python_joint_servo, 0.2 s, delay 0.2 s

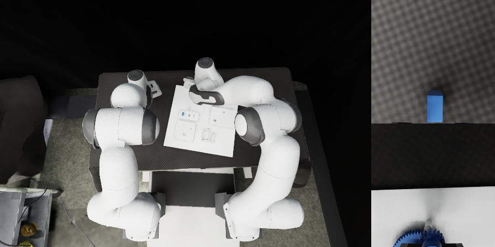R joints -2 45 21 -101 -24 142 89, 624 -57 59, 0 0 -100, -21 -98 0, 14. L joints -10 35 10 -120 -12 154 29, 570 263 41, -1 1 -100, 42 -91 -2, 31. Camera 48 29 1173, 32 0 -95, 0 -100 0
right.servo_j([-0.042, 0.784, 0.364, -1.768, -0.418, 2.474, 1.551])
right.gripper.move(0.014)
left.servo_j([-0.174, 0.618, 0.176, -2.100, -0.208, 2.692, 0.514])
left.gripper.move(0.031)

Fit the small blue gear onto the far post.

right.servo_j([-0.034, 0.815, 0.360, -1.727, -0.419, 2.463, 1.548])
right.gripper.move(0.000)
left.servo_j([-0.136, 0.676, 0.147, -2.045, -0.224, 2.698, 0.541])
left.gripper.move(0.032)
